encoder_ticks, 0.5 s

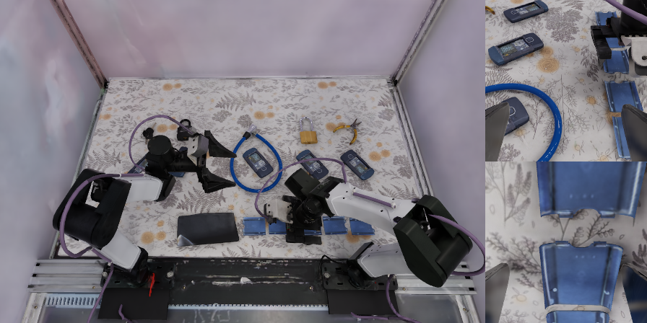R joints 42 77 35 -41 -12 -48, 138 -169 17, -4 25 -97, 100 2 -4, 85. L joints -20 91 30 64 70 -6, 255 43 174, 0 -100 -1, -100 0 2, 84. Camera -176 -5 950, 50 2 -86, 1 -100 -2
2521,2921,2446,1587,1907,1500,85,1819,3084,2394,2776,2840,1983,84

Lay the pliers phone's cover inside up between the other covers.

2507,2862,2603,1393,1899,1490,84,1819,3084,2394,2776,2840,1983,85
